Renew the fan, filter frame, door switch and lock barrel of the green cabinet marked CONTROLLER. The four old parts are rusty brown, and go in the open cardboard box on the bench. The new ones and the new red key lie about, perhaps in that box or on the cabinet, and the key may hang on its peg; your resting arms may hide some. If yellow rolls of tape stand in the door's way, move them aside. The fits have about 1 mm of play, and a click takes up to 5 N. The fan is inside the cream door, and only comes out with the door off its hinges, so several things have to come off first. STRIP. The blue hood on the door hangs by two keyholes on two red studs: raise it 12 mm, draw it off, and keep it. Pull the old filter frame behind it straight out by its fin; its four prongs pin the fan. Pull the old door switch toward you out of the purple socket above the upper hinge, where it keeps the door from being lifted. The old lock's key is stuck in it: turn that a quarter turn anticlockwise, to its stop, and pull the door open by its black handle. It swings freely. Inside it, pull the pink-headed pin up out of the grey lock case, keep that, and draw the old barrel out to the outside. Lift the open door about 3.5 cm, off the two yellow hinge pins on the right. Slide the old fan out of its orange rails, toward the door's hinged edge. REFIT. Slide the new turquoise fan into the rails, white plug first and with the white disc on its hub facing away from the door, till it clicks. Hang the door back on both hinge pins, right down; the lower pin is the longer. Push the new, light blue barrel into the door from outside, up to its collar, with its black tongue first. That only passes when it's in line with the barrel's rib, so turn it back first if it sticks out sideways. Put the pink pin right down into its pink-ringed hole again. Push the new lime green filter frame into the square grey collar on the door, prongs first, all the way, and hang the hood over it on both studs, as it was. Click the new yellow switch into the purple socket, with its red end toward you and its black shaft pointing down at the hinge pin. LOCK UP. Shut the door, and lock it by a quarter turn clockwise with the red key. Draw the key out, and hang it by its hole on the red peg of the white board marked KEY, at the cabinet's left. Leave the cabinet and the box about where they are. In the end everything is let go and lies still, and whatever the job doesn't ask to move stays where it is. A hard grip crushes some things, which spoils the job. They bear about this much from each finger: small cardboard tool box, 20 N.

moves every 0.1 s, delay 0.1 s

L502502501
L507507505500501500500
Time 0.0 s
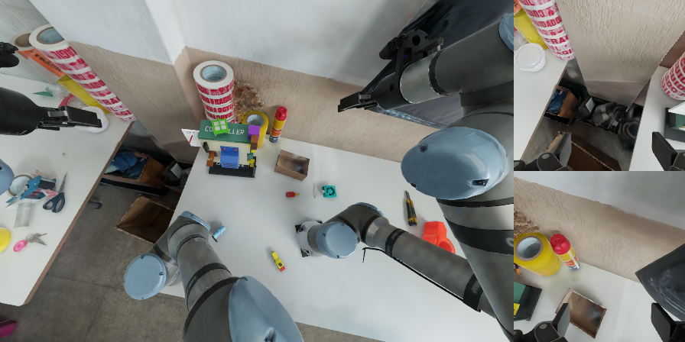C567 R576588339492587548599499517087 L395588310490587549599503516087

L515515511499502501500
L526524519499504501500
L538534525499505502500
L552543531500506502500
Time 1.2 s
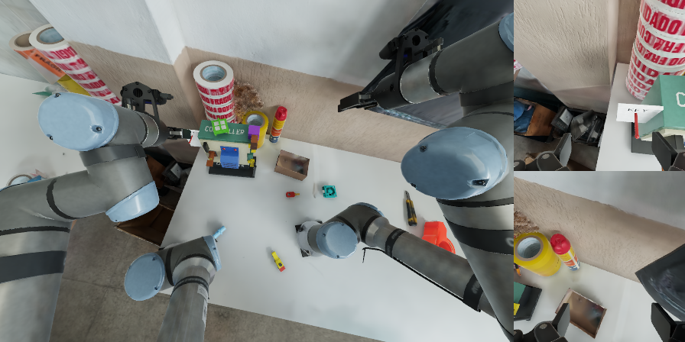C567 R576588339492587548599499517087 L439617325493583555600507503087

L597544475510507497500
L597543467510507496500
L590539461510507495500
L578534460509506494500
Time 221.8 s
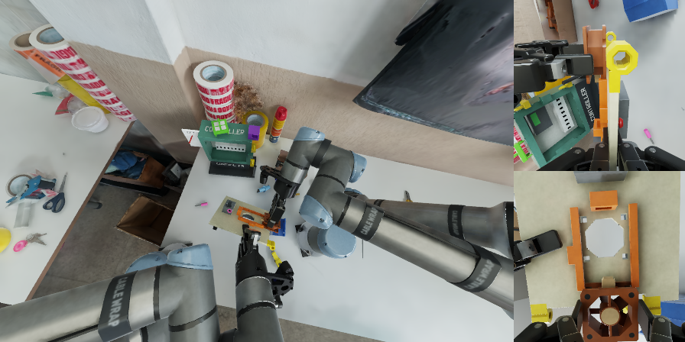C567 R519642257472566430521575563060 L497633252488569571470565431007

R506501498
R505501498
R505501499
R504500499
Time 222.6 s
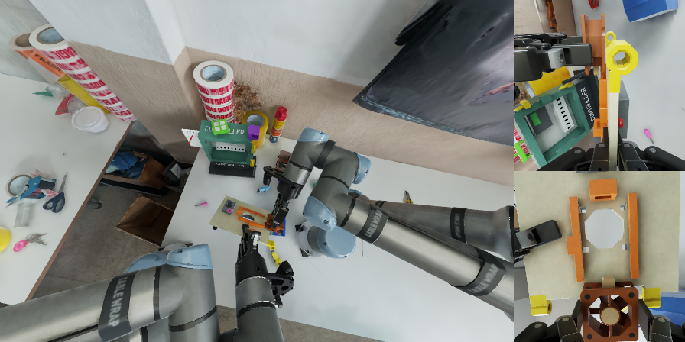C567 R521642256472566430521575563060 L497633252488569571470566431007

R501495500
R501495500
R500495501
R499496501
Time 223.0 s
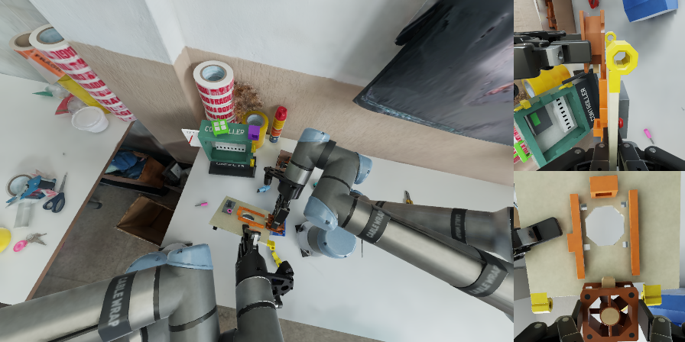C567 R522641256472566430521575562060 L497633252488569571470566431007

R499497501
R499498501
hold
hold
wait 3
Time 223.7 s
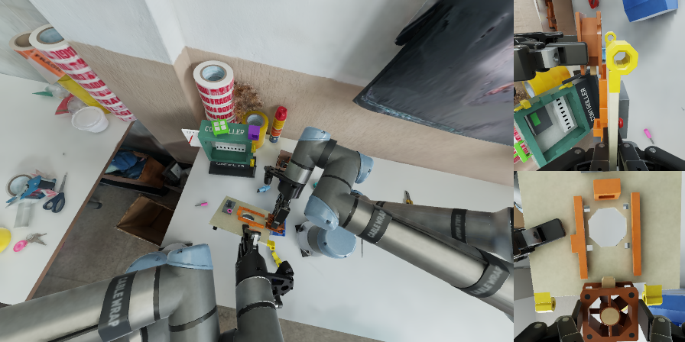C567 R522640256472566431521575563060 L497633252488569571470566431007

hold
R503498501
R506496503500499500490
R510493504501496500490
R513491505503494500490
R513490504504492500490
R513491503504491500490
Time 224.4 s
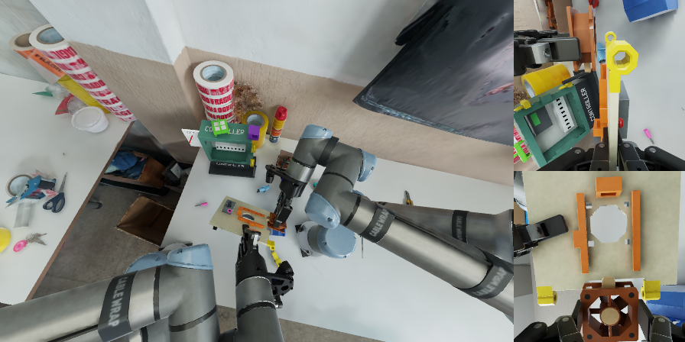C567 R524639257474567430519574564060 L497633252488569571470566431007

R510493501503492500490
R506496501502495500490
R504497500501497500490
R502499500
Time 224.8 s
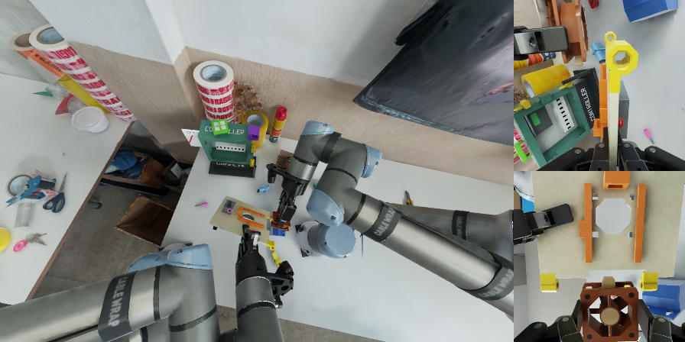C567 R526637258478569431515572567060 L497633252488569571470566431007

hold
R501504505502499500490
R503514519507500499490
R508528541515501498490
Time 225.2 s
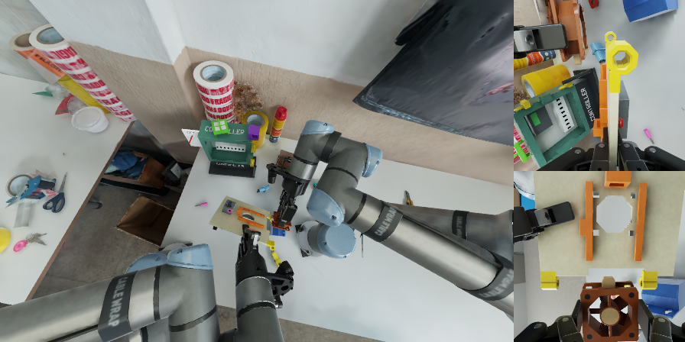C567 R527637259479570431514572568060 L497633252488569571470566431007

R515544568523502496490
R525557595531503494490
R539565617537505490490
R534552596530504491490
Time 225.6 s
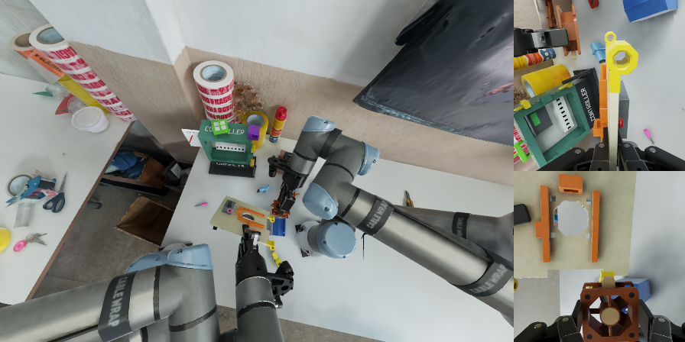C567 R530648276480583447517556581060 L497633252488569571470566431007

R546551606532505489490
R557546610533506486490
R548536588526505488490
R558533592527506486490
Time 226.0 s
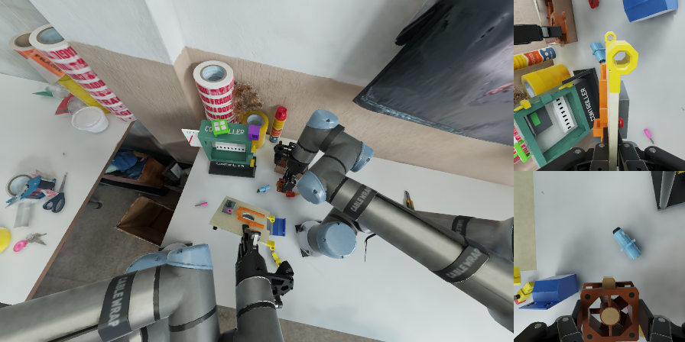C567 R542661305487596476526527593060 L497633252488569571470566431007

R562527587526507485490
R563522581524507485490
R554516565520506488490
R539511543513504491490
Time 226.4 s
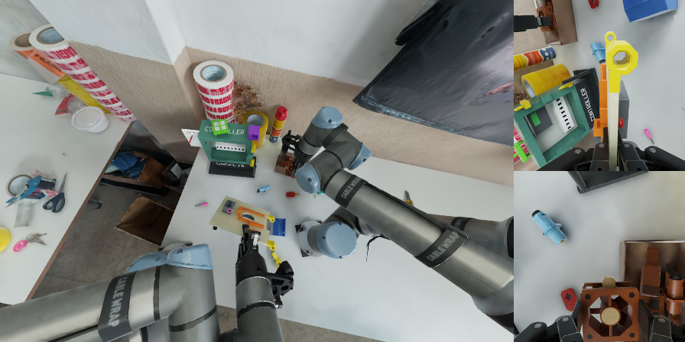C567 R554666322496600494532507595060 L497633252488569571470566431007

R524507525508503495490
R513504512504502497490
R507503505
R503502502
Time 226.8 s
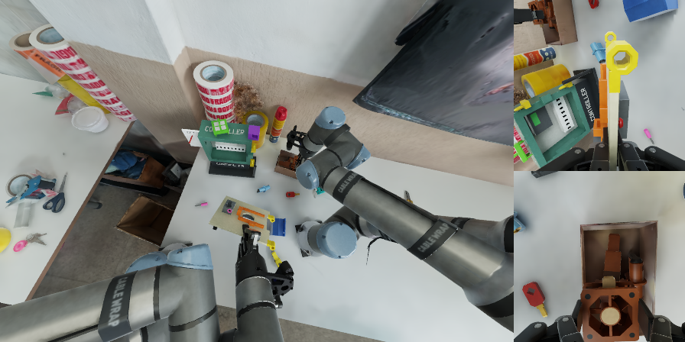C567 R559667329500600501534499594060 L497633252488569571470566431007

R502502501
hold
hold
hold
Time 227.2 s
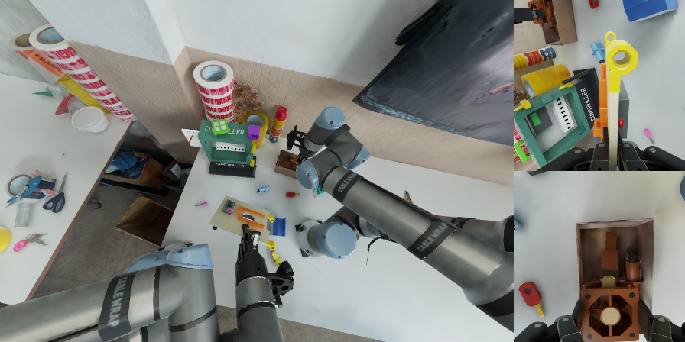C567 R560668329501600501534498594060 L497633252488569571470566431007

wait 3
R494500502499500499490
R489501504499500497490
R485502506498500496490
R482502508498499495490
R480503509498499494490
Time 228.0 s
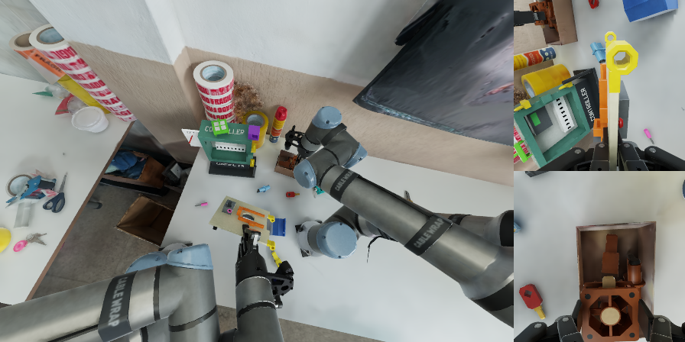C567 R557668330503600500535499594060 L497633252488569571470566431007

R479504510498499493490
R478504510498500493490
R482503508499500494490
R483506507499500495490
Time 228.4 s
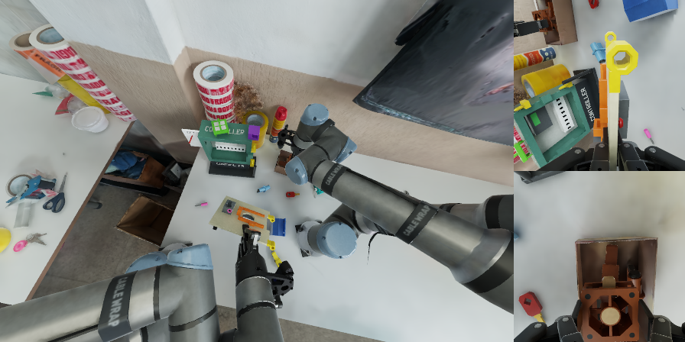C567 R553670332509600498534499594060 L497633252488569571470566431007

R485508506499500496490
R486510506499500496490
R489508505499500497490
R492508504
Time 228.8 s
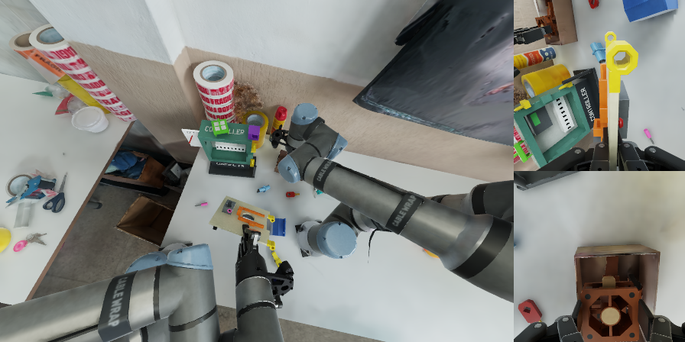C567 R549672333512599497534499594060 L497633252488569571470566431007

R494508503
R496506502
R497504502
R498503501500500499514
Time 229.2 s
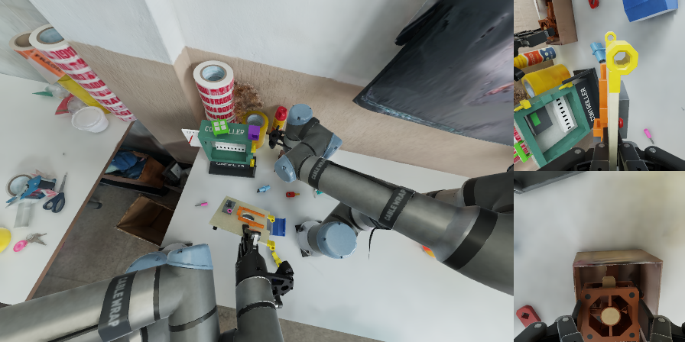C567 R548673333513599497534499594060 L497633252488569571470566431007

R499502501500500499511
R500501500500500499511
R500500500500500499511
R500499500500500500511
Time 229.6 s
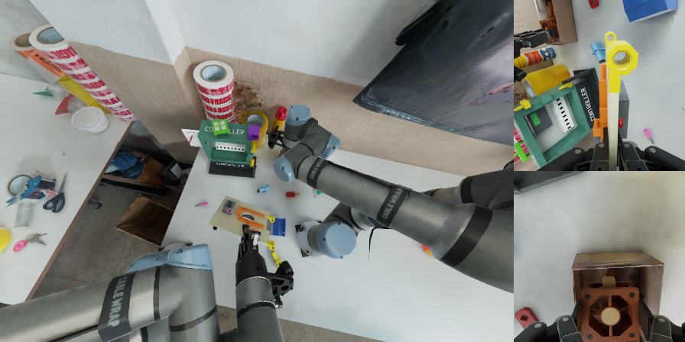C567 R548674333514599497534498594072 L497633252488569571470566431007

hold
hold
hold
hold
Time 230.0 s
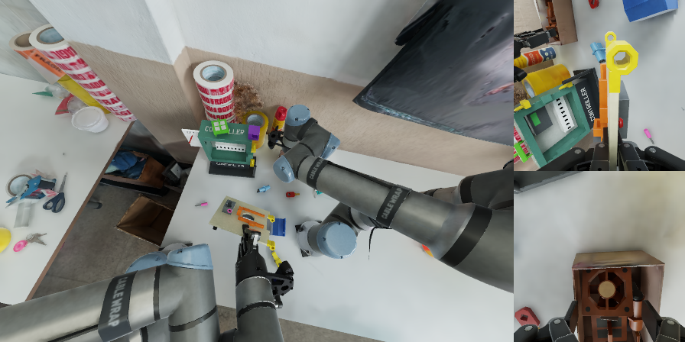C567 R548674333514599497534498594071 L497633252488569571470566431007

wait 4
R500494501
R500488501
R500485501
R501481500
R501479500
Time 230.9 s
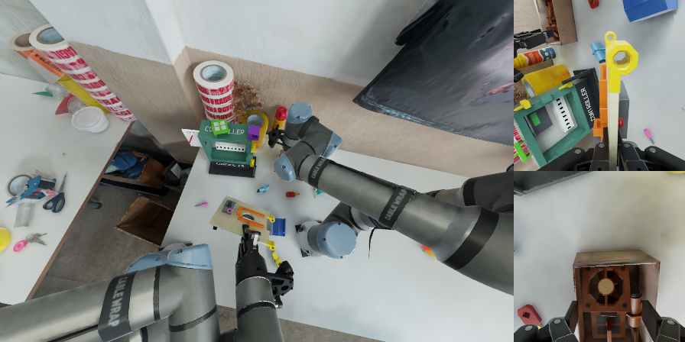C567 R548671334514599497534498594071 L497633252488569571470565431007

R502480500
R501485500
R501490500
R501495500
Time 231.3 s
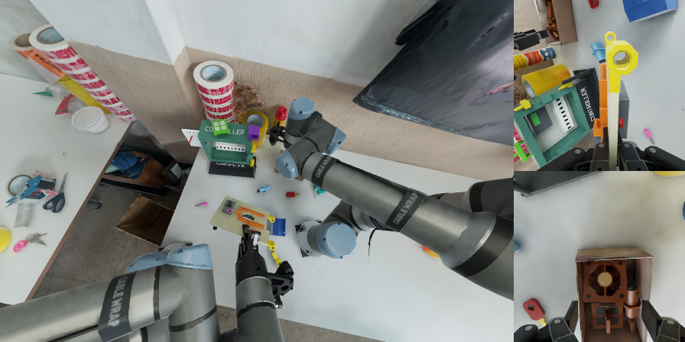C567 R548667334514599497534498594071 L497633252488569571470565431007

R500498500
R500499500
hold
R502500499
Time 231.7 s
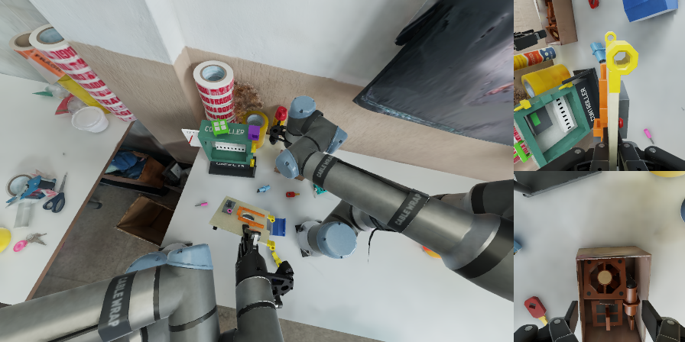C567 R548666334514599497534498594071 L497633252488569571470565431007

R509500498500497501500
R518501495499494502500
R530502491498490503500
R542503486498487504500
R551504481497484505500
R559505475497481505500
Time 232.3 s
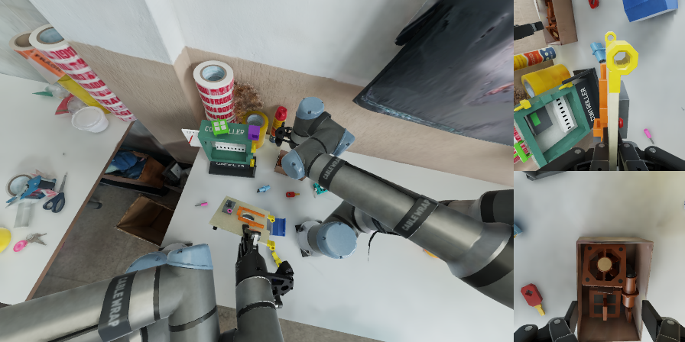C567 R556666332511599496526501597071 L497633252488569571470565431007

R564506470498478506500
R566508465498476506500
R566510461499475507500
R564512458499474507500
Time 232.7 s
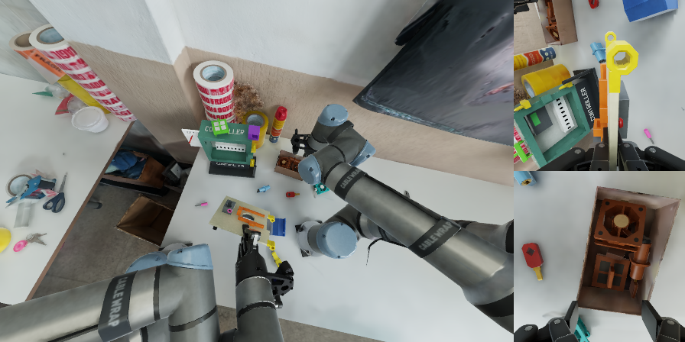C567 R574667324507600496505504600071 L497633252488569571470565431007

R560513456500474507500
R555514455501475506500
R549515456502477506500
R542515459502479505500
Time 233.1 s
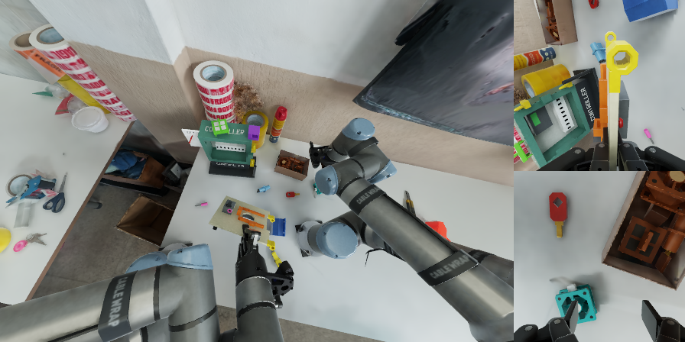C567 R587670314502600498484503599071 L497633252488569571470565431007

R535514463502482504500
R527513470502485503500
R519510477501489502500
R512507485501493501500
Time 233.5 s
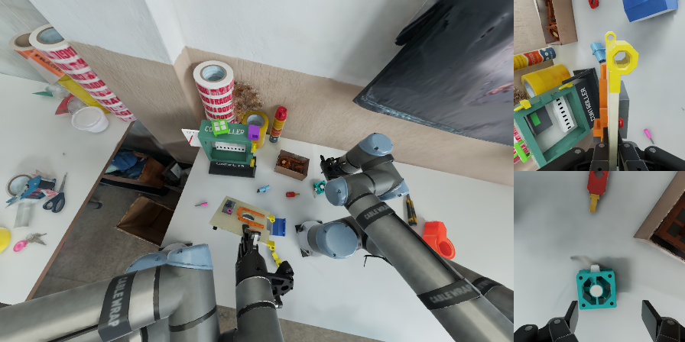C567 R594672307499600499472501596071 L497633252488569571470565431007

R506505491500496501500
R503503495
R501502497
R501502498
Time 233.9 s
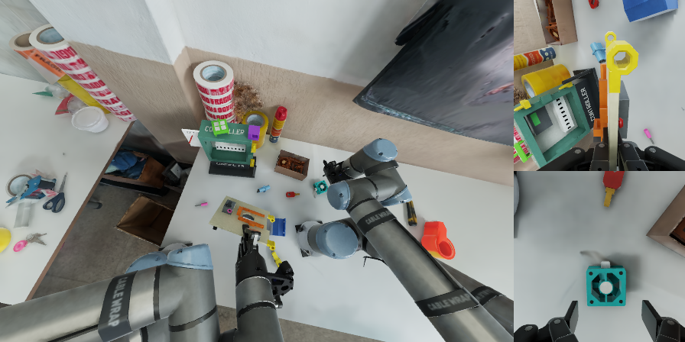C567 R596673305499600499469500595071 L497633252488569571470565431007

R500502499
R500502499
hold
hold
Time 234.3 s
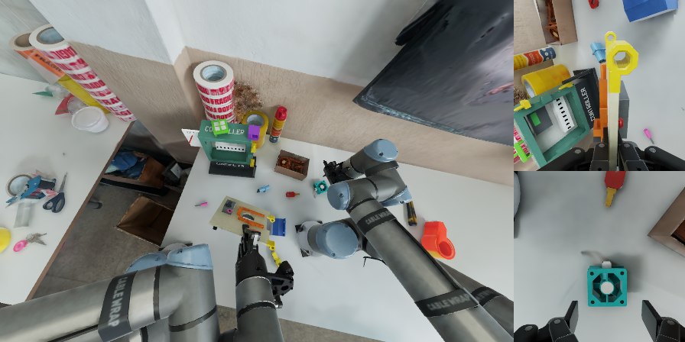C567 R596673305499600499468500595071 L497633252488569571470565431007

hold
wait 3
R500505500501499500514
R499511500501499499514
R499511499501499499514
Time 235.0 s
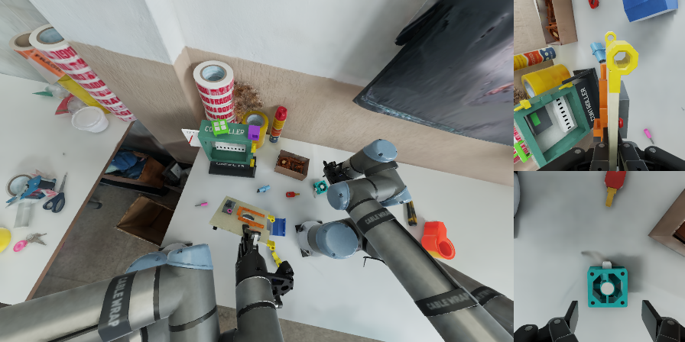C567 R596674305499600499468500595071 L497633252488569571470565431007

R499515499501499499514
R499518499501500499507
R499521500
R500517500
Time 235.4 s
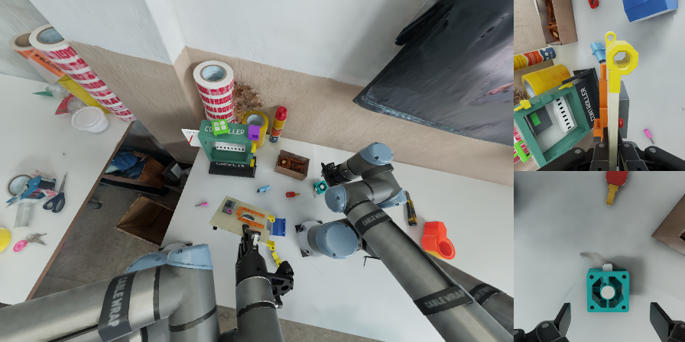C567 R596679305499600500468500595085 L497633252488569571470565431007

R500518500
R500519500
R500518500
R500519500
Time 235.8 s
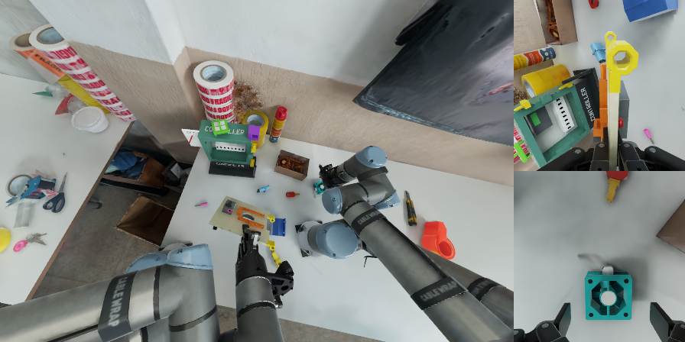C567 R596683305500600500468500595085 L497633252488569571470565431007

R500520500
R500519500
R500518500
R500515500
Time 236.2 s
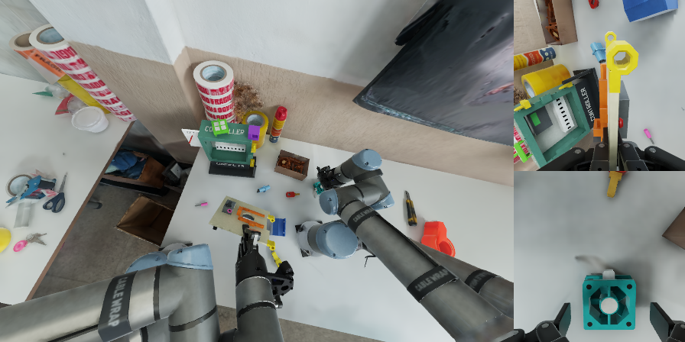C567 R595688305500600500468500595085 L497633252488569571470565431007

R500512500
R500508500
R500504500
R500502500500500500460
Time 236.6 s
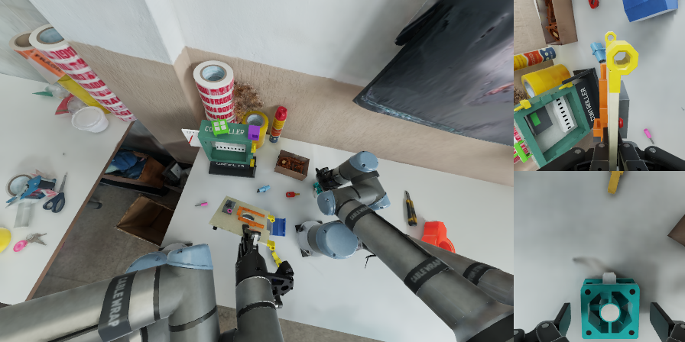C567 R595690305500600500468500595085 L497633252488569571470565431007

R500501500500500500460
R500500500500500500460
hold
R500500500500500500460
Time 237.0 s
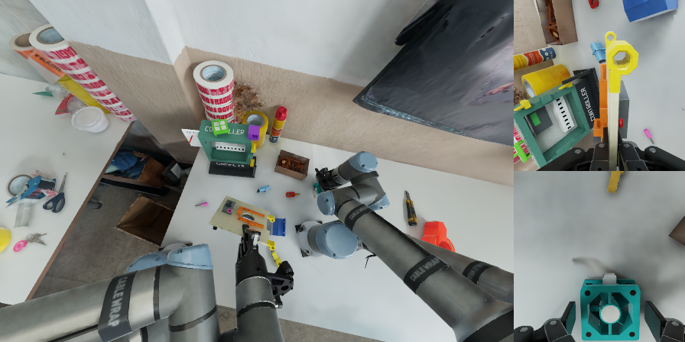C567 R595690305500600500468500595060 L497633252488569571470565431007

R501500500500500500460
R501498499500500500460
R500498500500500500460
R500498500
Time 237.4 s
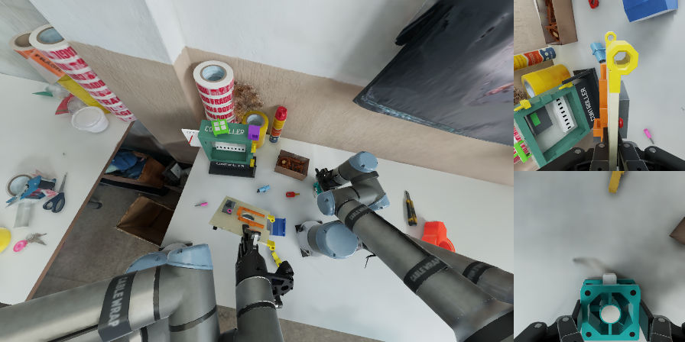C567 R595690304500600500468500595060 L497633252488569571470565431007

hold
hold
hold
R500493502
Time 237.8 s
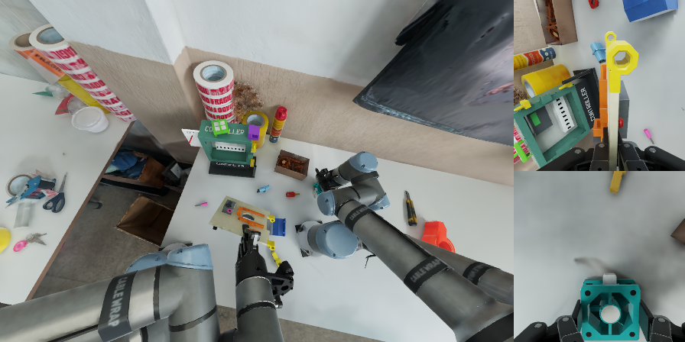C567 R596690304500600500468500595060 L497633252488569571470565431007

R500487503501500500490
R500482502
R500478501501501498490
R500478500
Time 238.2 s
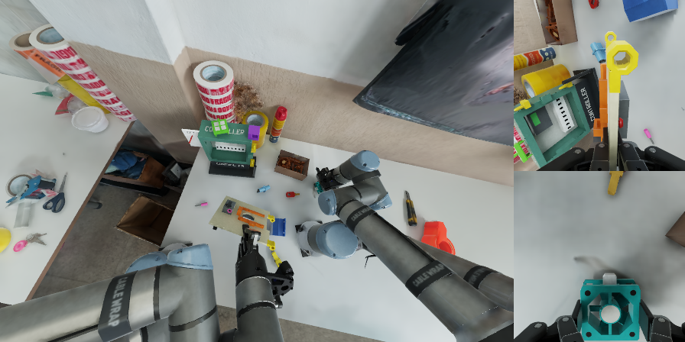C567 R596687305500600501468499595060 L497633252488569571470565431007

R500478497502505495490
R500478495503508492490
R501481495505510491490
R501484495506511490490
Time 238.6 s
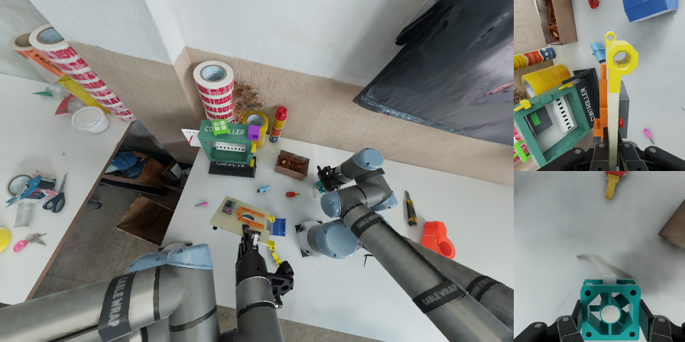C567 R595682304505600502472499596060 L497633252488569571470565431007

R501489497505508493490
R501494498503505495490
R501498498501503497490
hold
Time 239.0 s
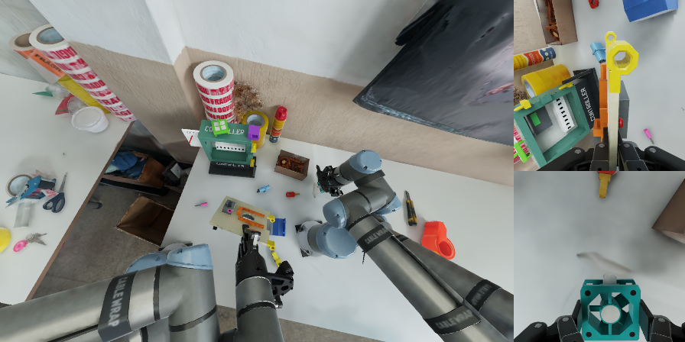C567 R596679303510599506478496598060 L497633252488569571470565431007

hold
hold
hold
R496500499499501501490
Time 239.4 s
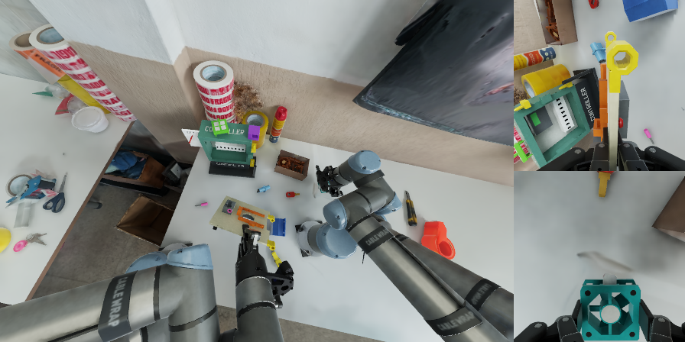C567 R596679303511599506479497598060 L497633252488569571470565431007

R483499496497502505490
R463496490493504509490
R440491482488507515490
R418484472482511519490
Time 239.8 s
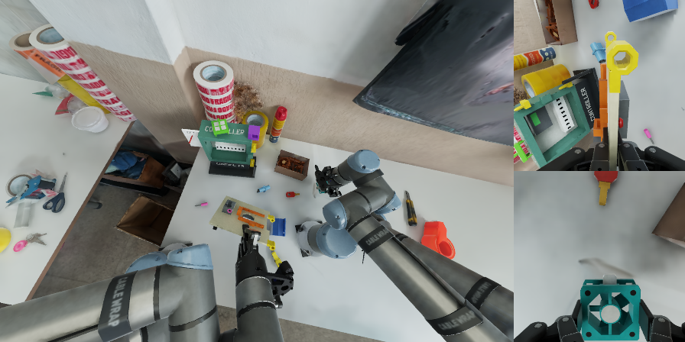C567 R591678302507600502482499598060 L497633252488569571470565431007

R401475460475514521490
R390464448468517521490
R413468456473514516490
R411459448469515514490
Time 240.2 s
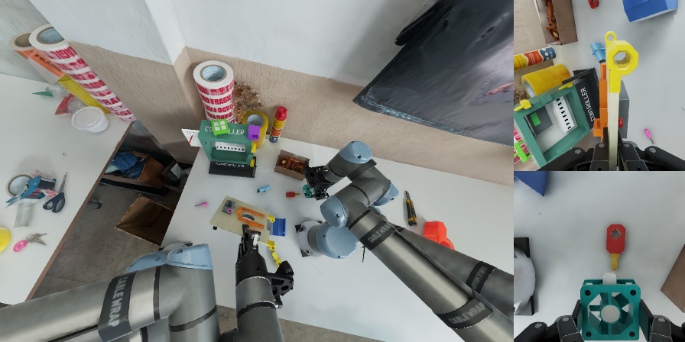C567 R565672290487597479493521598060 L497633252488569571470565431007

R411449441465516511490
R407438432460518509490
R427448445468514506490
R430442443466514503490
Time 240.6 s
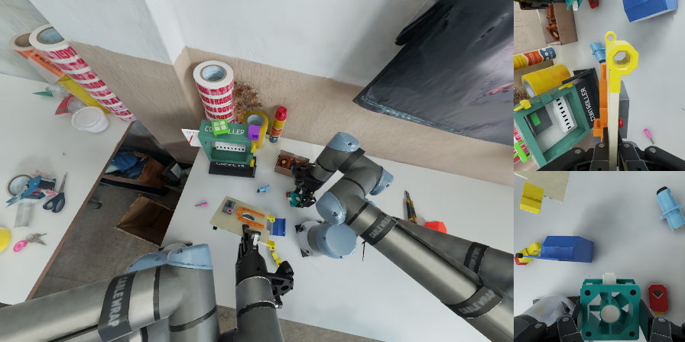C567 R547661277477587457502545589060 L497633252488569571470565431007

R437440445466513500490
R441438446466512498490
R449441451469510496490
R461453462476508496490
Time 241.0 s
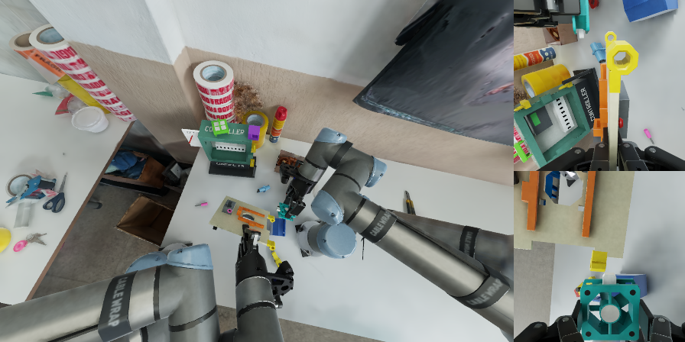C567 R532647264472573437511567573060 L497633252488569571470566431007

R474468475484505497490
R485480486490503499490
R492489493495501500490
R496494497
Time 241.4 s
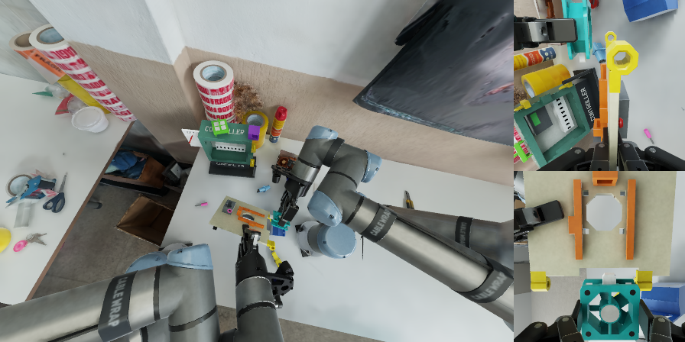C567 R527640258471565429516576563060 L497633252488569571470566431007

R497497499
R498498500
R498499501
hold
